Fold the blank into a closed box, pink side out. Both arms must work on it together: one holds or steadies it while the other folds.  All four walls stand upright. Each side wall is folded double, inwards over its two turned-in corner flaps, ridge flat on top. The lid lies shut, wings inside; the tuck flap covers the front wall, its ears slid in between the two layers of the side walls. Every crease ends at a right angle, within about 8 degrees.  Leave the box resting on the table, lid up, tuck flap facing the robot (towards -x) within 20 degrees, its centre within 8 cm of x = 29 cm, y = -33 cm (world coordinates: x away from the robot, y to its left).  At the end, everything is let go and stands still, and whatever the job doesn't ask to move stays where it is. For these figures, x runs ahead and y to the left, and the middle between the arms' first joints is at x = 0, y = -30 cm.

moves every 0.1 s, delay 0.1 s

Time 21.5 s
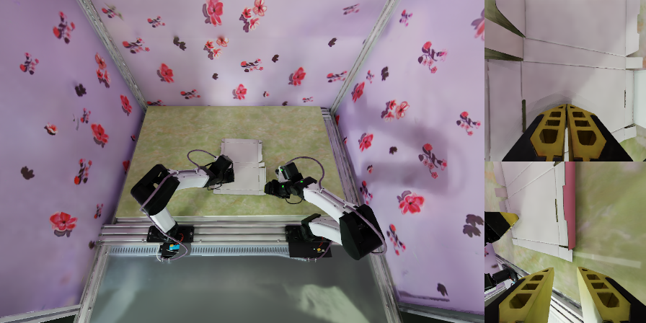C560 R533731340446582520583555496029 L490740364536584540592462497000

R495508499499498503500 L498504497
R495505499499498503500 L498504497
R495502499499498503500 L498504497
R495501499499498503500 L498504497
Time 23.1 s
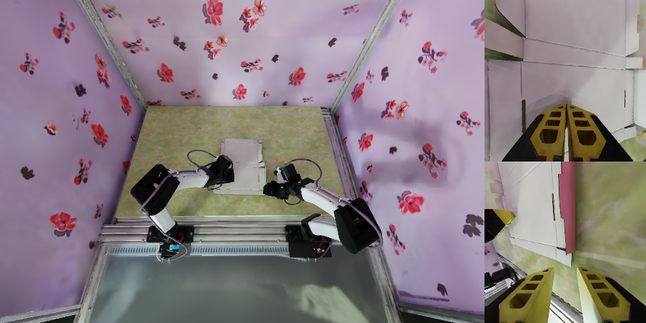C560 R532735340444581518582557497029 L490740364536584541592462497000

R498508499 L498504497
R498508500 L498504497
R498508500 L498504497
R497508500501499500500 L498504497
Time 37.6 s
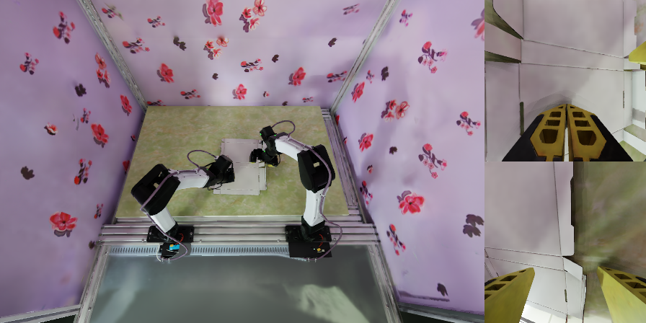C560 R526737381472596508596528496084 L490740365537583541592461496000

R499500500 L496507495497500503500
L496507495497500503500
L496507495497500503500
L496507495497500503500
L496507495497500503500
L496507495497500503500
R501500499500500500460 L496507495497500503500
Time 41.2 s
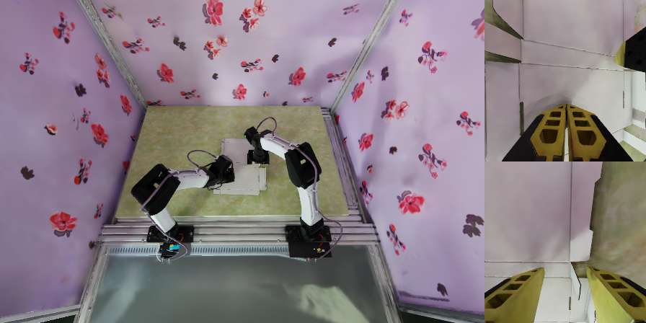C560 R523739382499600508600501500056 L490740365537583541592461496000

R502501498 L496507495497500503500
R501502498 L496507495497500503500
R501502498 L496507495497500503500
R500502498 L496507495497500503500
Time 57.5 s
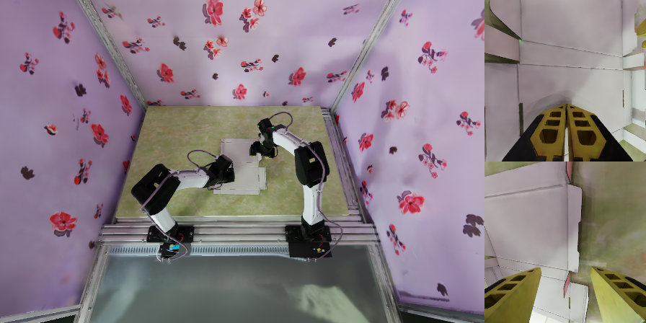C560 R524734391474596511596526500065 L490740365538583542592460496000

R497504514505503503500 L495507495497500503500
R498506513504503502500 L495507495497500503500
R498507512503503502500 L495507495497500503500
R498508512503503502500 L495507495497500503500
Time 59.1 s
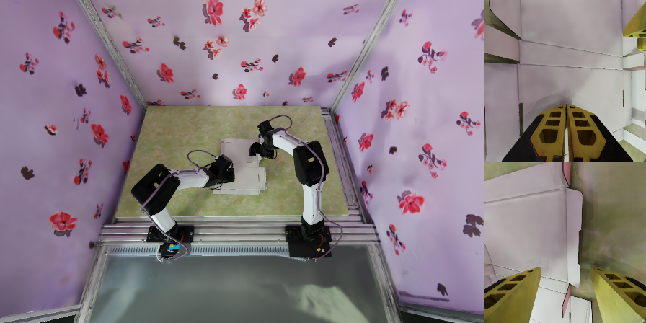C560 R524737393472595515596528499065 L490740365538583542592460496000

R500500504 L495507495497500503500
L495507494497500503500
L495507495497500503500
L495507495497500503500
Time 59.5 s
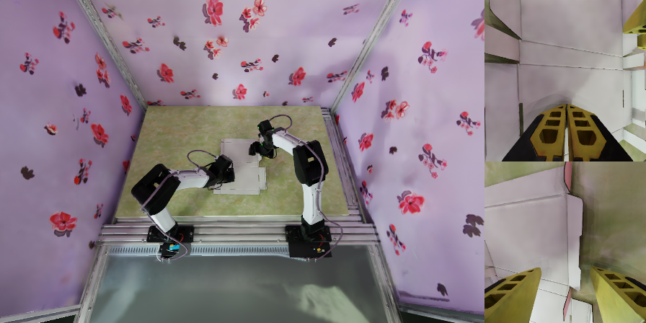C560 R523737394472595516596529499065 L490740365538583542592460496000

L495507494497500503500
L495507495497500503500
R501500499500500500460 L495507495497500503500
R501500499500500500460 L495507494497500503500
R501499499500500500462 L495507495497500503500
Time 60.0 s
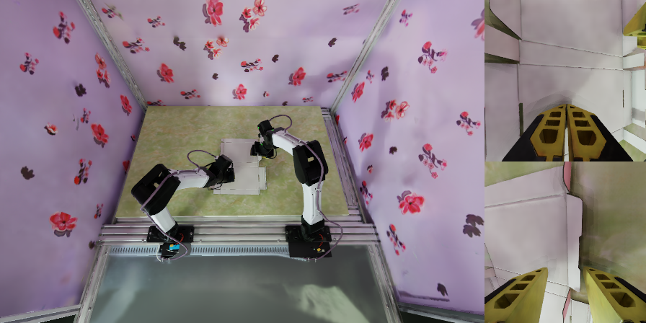C560 R524738394472595516596529498036 L490740365538583542592460496000

R500498499501500500482 L495507495497500503500
R500498499501500500492 L495507495497500503500
R500498499 L495507495497500503500
R500498498 L495507494497500503500
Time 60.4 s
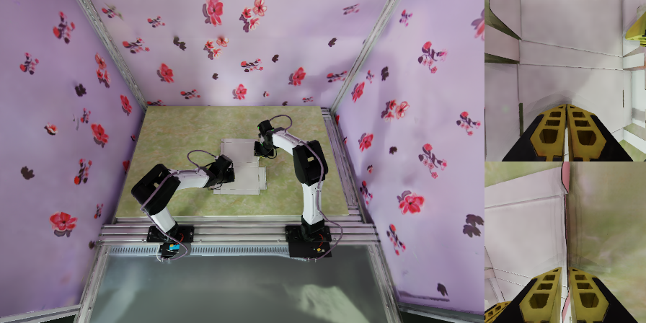C560 R524738395472595516596529498007 L490740365538583542592460496000

R500498498 L495507495497500503500
R500498498500500500540 L495507495497500503500
R500498498500500500540 L495507495497500503500
R500498499500500500521 L495507495497500503500
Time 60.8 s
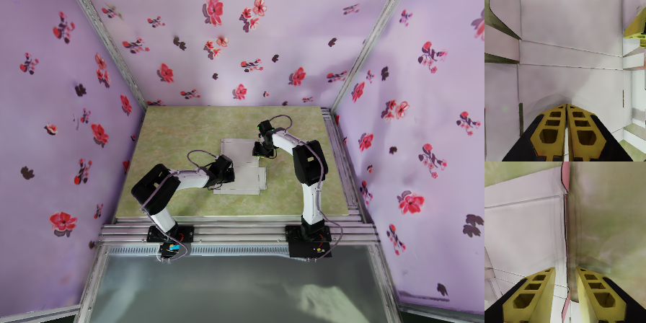C560 R524738395472595516596529498035 L490740365538583542592460496000

R500498498 L495507495497500503500
R501498498 L495507495497500503500
R501498498 L495507495497500503500
R500499499500500492511 L495507494497500503500
R499500499500500484511 L495507495497500503500
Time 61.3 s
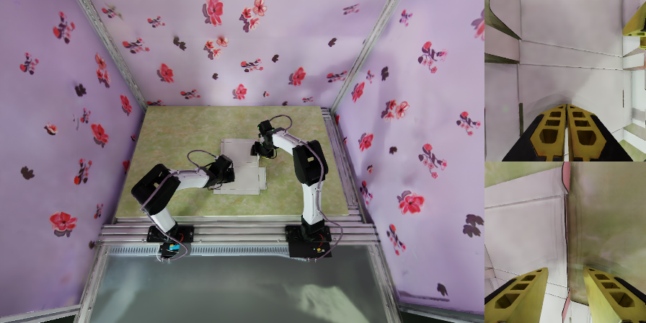C560 R524738395472594516596529498048 L490740365538583542592460496000

R500502500499500477506 L495507495497500503500
R499504500499500474500 L495507495497500503500
R504512498497501472500 L495507494497500503500
R511516494495502469500 L495507495497500503500
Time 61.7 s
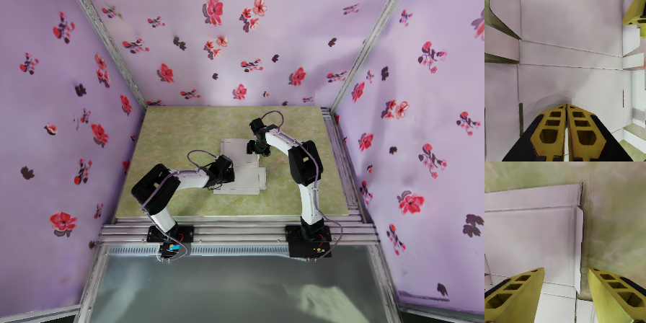C560 R520735396486597521599514501056 L490740365538583542592460496000

R514514494495503476500 L495507495497500503500
R514511494496503483500 L495507495497500503500
R514508494496502489500 L495507495497500503500
R510507497497502492500 L495507495497500503500
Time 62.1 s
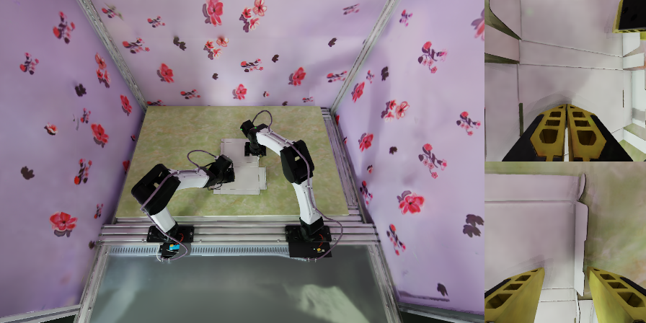C560 R520738395504598519600496500056 L490740365538583542592460496000

R508507498497501494500 L495507495497500503500
R506507499497501495500 L495507494497500503500
R505507498497501496500 L495507495497500503500
R504505498498501497500 L495507494497500503500
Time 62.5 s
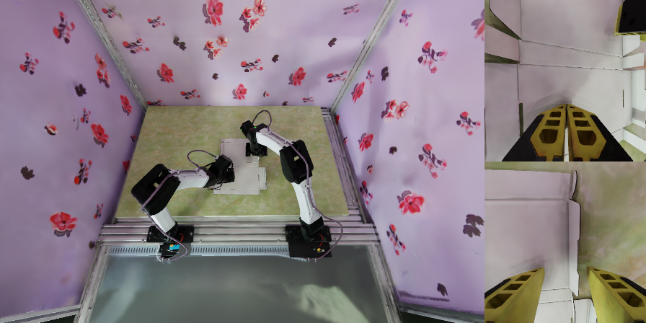C560 R522739395508598518600492499056 L490740365538583542592460496000

R502502498 L495507495497500503500
R502502499 L495507495497500503500
R501502499 L495507495497500503500
L495507494497500503500
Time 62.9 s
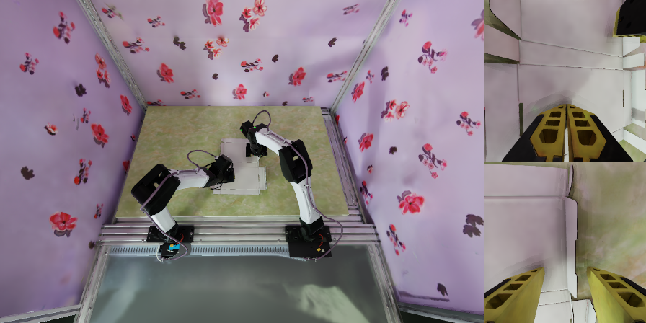C560 R523739395510598517599490498056 L490740365538583542592460496000

L495507494497500503500
L495507495497500503500
L495507495497500503500
L495507495497500503500
L495507495497500503500
R500502499499499500460 L495507495497500503500
R500502499499500500460 L495507495497500503500
R500501499499499500464 L495507494497500503500
R500500500500499500483 L495507495497500503500
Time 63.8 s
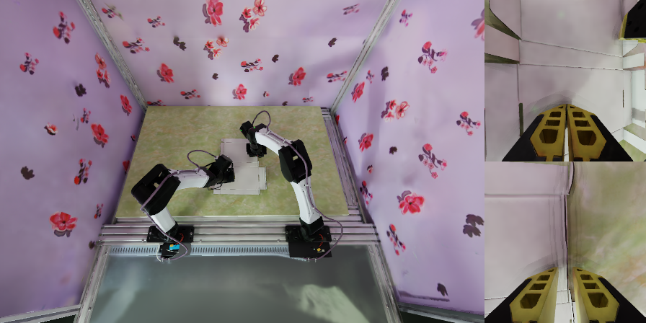C560 R523740395510598516599490498011 L490740365538583542592460496000

L495507495497500503500
L495507494497500503500
L495507494497500503500
L495507494497500503500
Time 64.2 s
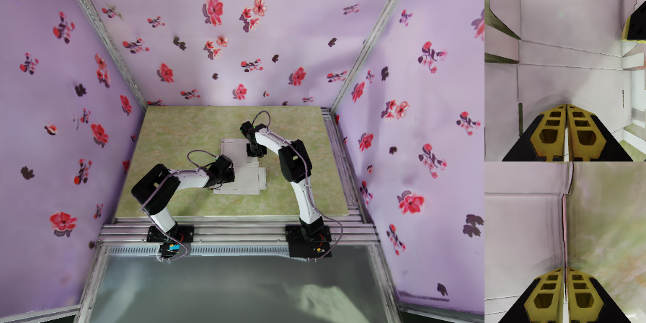C560 R523740395511598516599489499001 L490740365538583542592460496000

L495507494497500503500
L495507494497500503500
L495507494497500503500
L495507494497500503500
L495507494497500503500
L495507494497500503500
L495507494497500503500
L495507494497500503500
R498498500 L495507494497500503500
R496498500 L495507495497500503500
R497498500500500501540 L495507494497500503500
R497498500500500501540 L495507494497500503500
R496498500500500501540 L495507494497500503500
R492500499500500503517 L495507494497500503500
R490501499500500504509 L495507495497500503500
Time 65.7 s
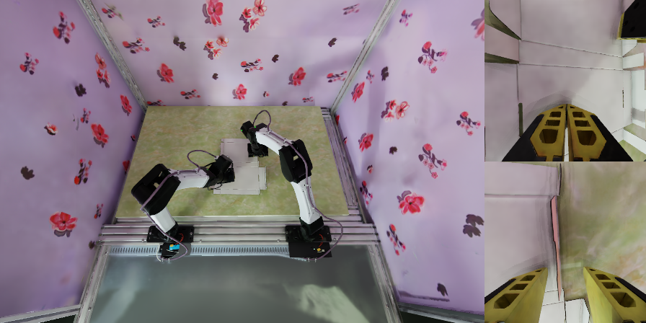C560 R526739395515598517599485498051 L490740365538583542592460496000

R489502499499500504500 L495507494497500503500
R489501499499499504500 L495507494497500503500
R490501499500499504500 L495507494497500503500
R491496499500499503500 L495507494497500503500
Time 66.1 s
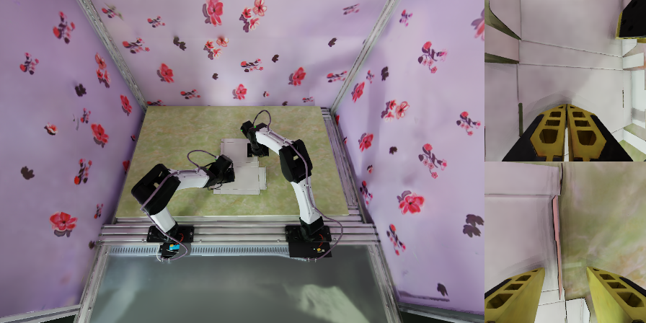C560 R525739395513598516599487498055 L490740365538583542592460496000

R493490499 L495507494497500503500
R499478499 L494492493496499503500
R501467501 L492476492496498504500
R503452498502502498500 L491461491496498504500
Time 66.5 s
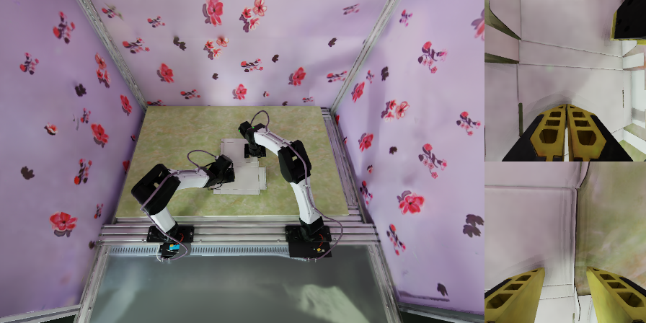C560 R520738393508599515600492501055 L490740365537583541592461496000

R504442493501503497500 L491447491497497503500
R506450492501503497500 L488448487497499496528
R510460492501503497500 L482455481496501490528
R514471492500503497500 L478469477495501489518
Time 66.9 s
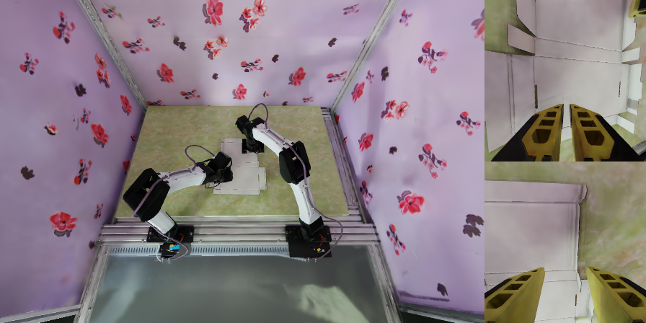C560 R517729394507598516600492501055 L486732360533587535594465499018

R510475484504503503460 L474480469492504489500
R503477477508503509460 L477483465491506488500
R499477475511503512464 L480481469493507487500
R489477481515504516484 L481478468494508486500
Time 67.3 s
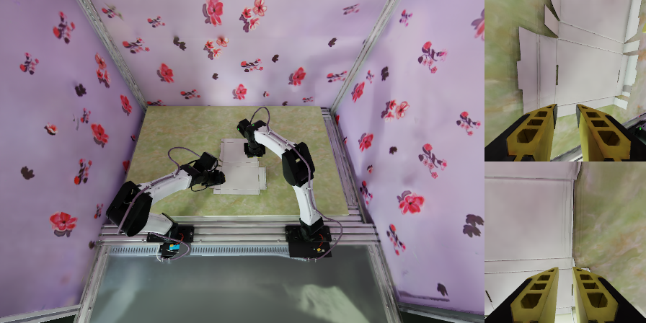C560 R520729385507599512600493501010 L475729352540588526590457504027

R483480486518505519500 L481479466494509486500
R486484489516505518500 L483481467494509487500
R483484486517505521500 L492494475497508490500
R480483485519506524500 L501506484499507492500
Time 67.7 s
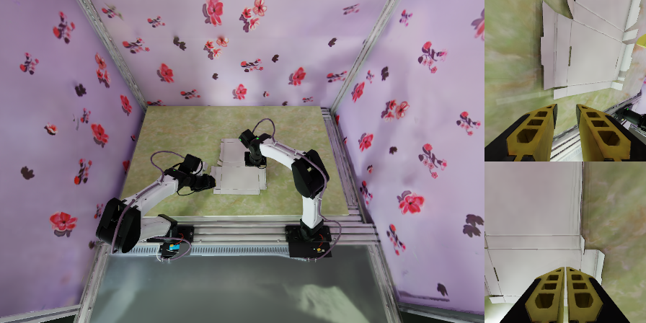C560 R517729374494598519600506500000 L467727344550585518586449505027

R484481491516505520500 L505505491501505494500
R480479491517505522500 L507506501504503494500
R478479492519506525500 L509507510508502494500
R485482492516506520500 L509504511508502494500
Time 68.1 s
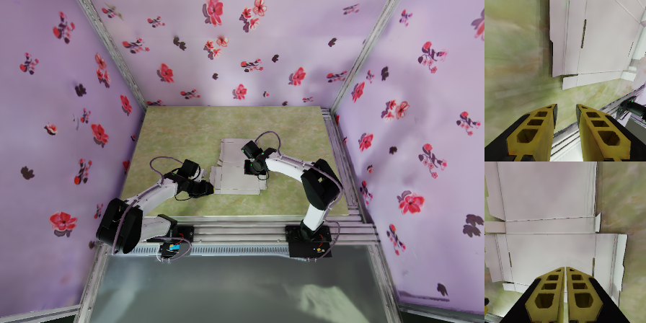C560 R513730365478593528597523500000 L466734338551585510585448506027

R487489504513505515500 L509495512508502495500
R488495519512506511500 L510485516510501494500
R494497518510505508500 L510484515509501494500
R499505515507505505500 L509484513508501494500
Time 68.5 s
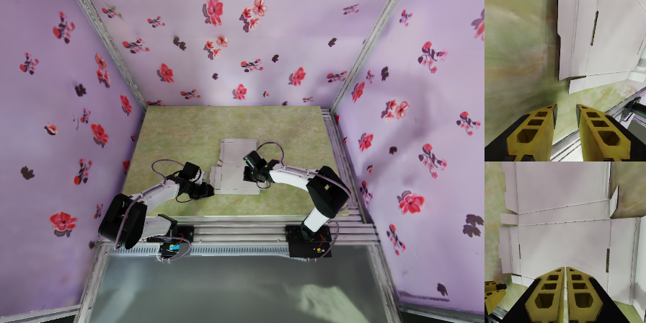C560 R510731360468588535594534501000 L466738338552585510585448505027

R500508514506504503500 L508485511507501495500
R501512512505504502500 L507486510506501496500
R502508512505504502500 L506488508506501497500
R502504512505504502500 L505489507505501497500
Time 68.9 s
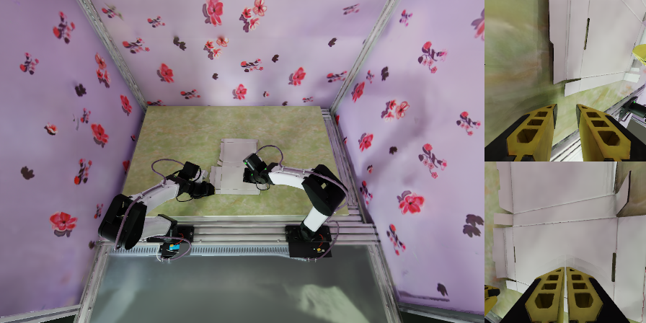C560 R509736361467587536594535501000 L467737339554583512584446503027

R501502513506504502500 L504492506503500498500
R502503512505504502500 L502495504
R503504511505504502500 L501497502
R503504511505504501500
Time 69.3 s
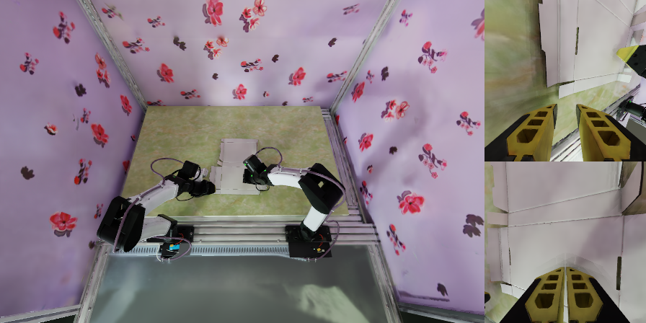C560 R509738361466587536593536501000 L468735340556582515583444501027

R504505510504504501500
R505506509504504500500
R507506507503504500500
R508506506502504499500
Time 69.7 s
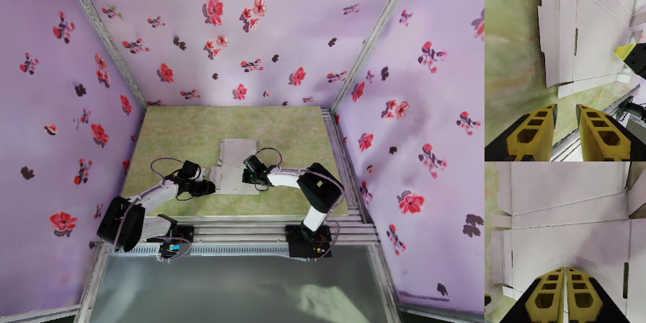C560 R507739363464585539592538502000 L468734341556582515583444501027

R509506505501504498500
R509506505501504498500
R510506505501504498500
R509506503501504497500
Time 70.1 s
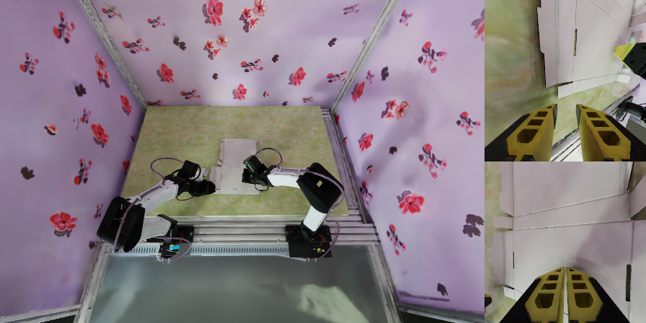C560 R507739363463584540592540502000 L468734341556582515583444501027

R509506502500503497500
R509506502500503497500
R509506502500503496500
R509506502500503496500 L499503500
R509506502500503496500 L499506500
R509506502500503496500 L499508500
R509506502500502496500 L499510500500501500500
R509505502500502496500 L499513500
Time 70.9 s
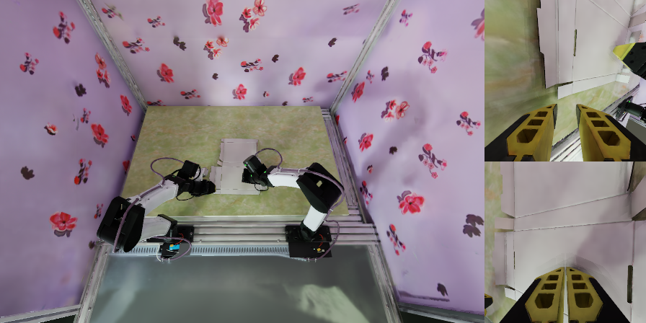C560 R507739363462584540592540502000 L468734341556581516582443500027

R509506502500502496500 L498515499
R509506502500502496500 L497518498
R509506502500502496500 L497519496
R509506502500502496500 L497520495
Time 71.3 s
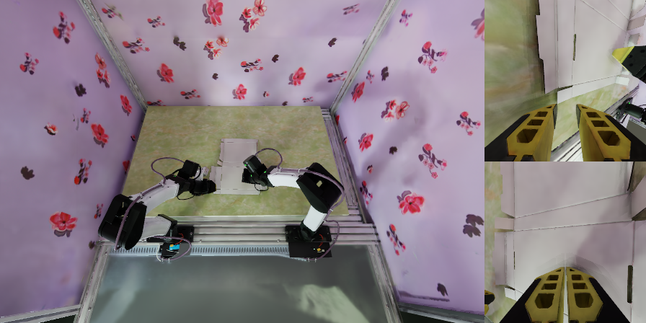C560 R507739363462584540592540502000 L469735342556581517582443500027

R509505502500502496500 L497519495
R509506502500502496500 L497519495
R509506502500502496500 L496519495
R509506501500502496500 L496517495498502501500
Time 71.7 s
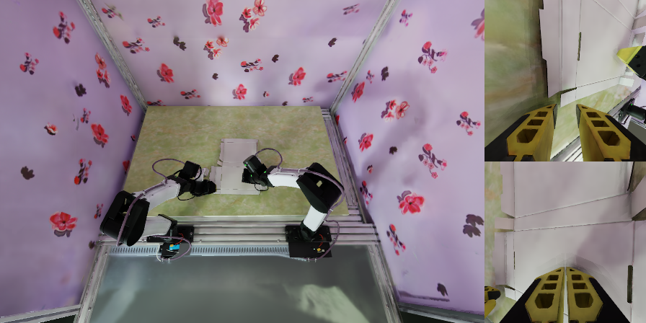C560 R507739363462584540592540502000 L469738343556581517582443500027

R509506502500502496500 L496514495
R509506502500502496500 L497512494499503501500
R509506502500502496500 L497510494
R509505502500502496500 L497511494
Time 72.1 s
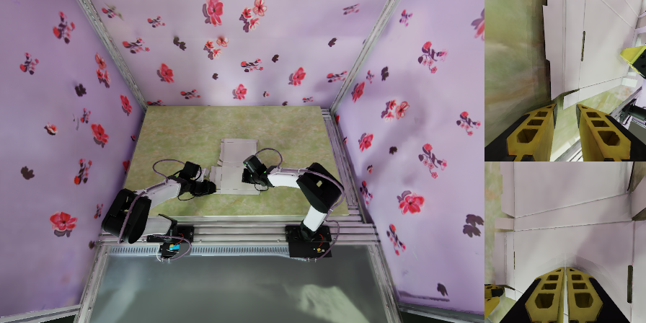C560 R507739363462584540592540502000 L468739343556581516582443500027

R509505502500502496500 L497511494
R509506502500502496500 L497510494
R509506502500502496500 L500500500500500500500
R509506502500502496500 L500500500500500500500
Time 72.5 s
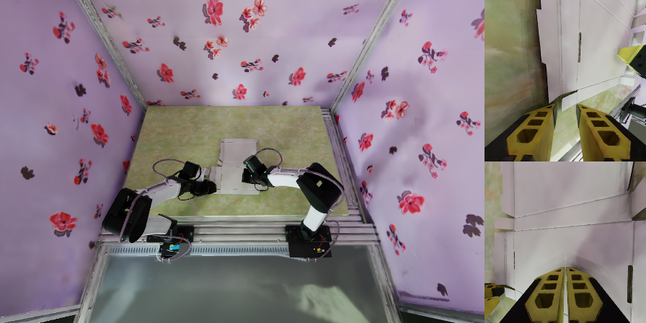C560 R507739363462584540592540502000 L469739343558580517581441497027

R509506502500502496500
R509506502500502496500
R509506502500502496500 L502500499
R509506502500502496500 L505500498
R509506502500502496500 L506500498499500501500
R509506502500502496500 L507501498
R509506502500502496500 L508501499498498502500
R509506502500502496500 L506500500498497502500
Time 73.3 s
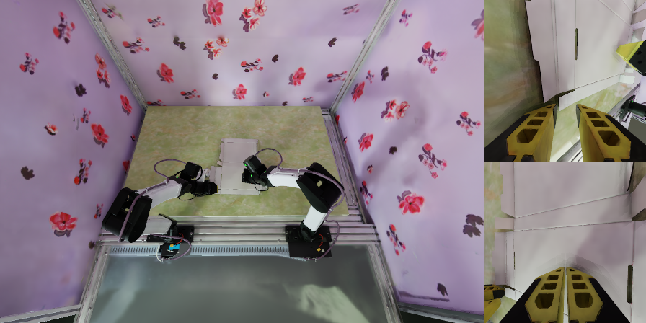C560 R507739363462584540592540502000 L471739342559579515581441496027

R509505502500502496500 L506501501498497502500
R509505502500502496500 L506501502498496503500
R509506502500502496500 L505501502499497503500
R509506502500502496500 L506501502499496504500
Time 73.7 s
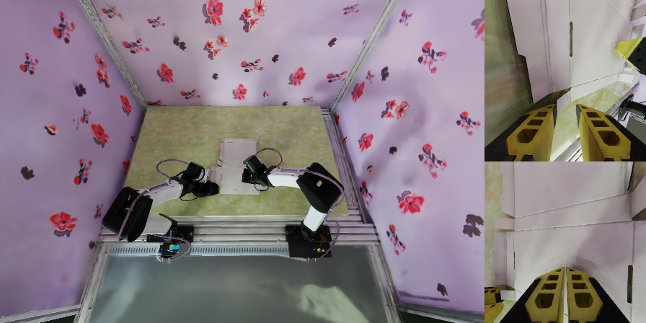C560 R507739363462584540592540502000 L473739341559579514580441496027

R509506502500502496500 L506501502498496504500
R509506502500502496500 L505501502499496504500
R509505502500502496500 L502501504499496503500
R509505502500502496500 L499501504499496503500
